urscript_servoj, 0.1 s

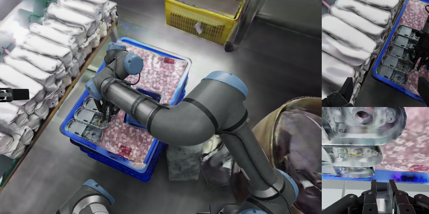R joints -46 -139 -66 -94 132 48, 445 187 72, -73 22 -64, -29 -96 0, 20. L joints -45 -54 -110 -85 70 41, 374 367 438, 48 1 -87, 0 -100 -1, 88. Camera 66 -24 979, 42 -3 -91, -5 -100 1
servoj([-0.8043, -2.4293, -1.1582, -1.6468, 2.3036, 0.8463]) # right
rq_move(198) # right
servoj([-0.7836, -0.9352, -1.9177, -1.4797, 1.2272, 0.7130]) # left
rq_move(0) # left

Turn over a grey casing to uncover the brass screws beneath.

servoj([-0.8036, -2.4394, -1.1608, -1.6364, 2.3015, 0.8455]) # right
rq_move(199) # right
